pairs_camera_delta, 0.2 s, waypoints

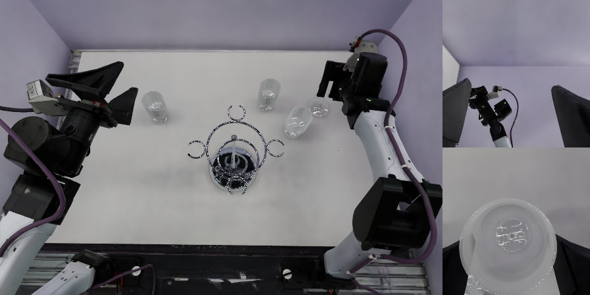R 346 -187 809, 12 -55 82, 99 12 -6, 78. L -194 -129 527, 27 -90 34, -1 -35 -94, 85. Camera 850, -1 -35 -94

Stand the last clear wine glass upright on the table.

R: position x=+0 y=+2 z=-1 rotation rx=-0.6 ry=-0.1 rz=+0.0 grip=-18 | L: position x=+0 y=+0 z=+0 grip=+1
